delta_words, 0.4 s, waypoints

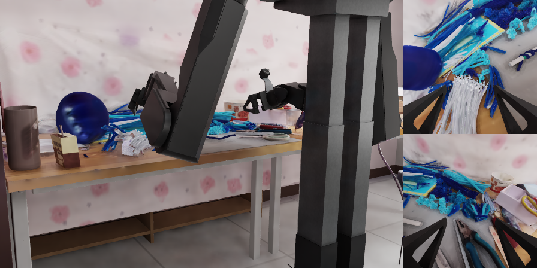R 192 191 1511, -55 37 75, 78 -9 62, 92. L -156 202 1299, -28 66 70, 93 36 4, 92. Camera 296, 0 19 98, 100 0 0

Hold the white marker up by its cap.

R left 34 up 1 near 31 tipaway 5 ccw 14 tipright 10 close 12 L right 14 up 3 away 18 tipnear 4 cw 14 tipright 3 close 12
